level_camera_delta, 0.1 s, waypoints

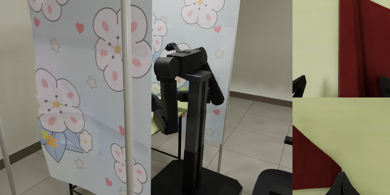R 111 764 1966, -69 56 46, 55 0 83, 0. L -103 736 1741, -65 72 23, 53 22 82, 100. Camera 795, 0 34 94, 100 0 0

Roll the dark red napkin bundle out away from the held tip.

R508512500498502496500 L504529496499498497499
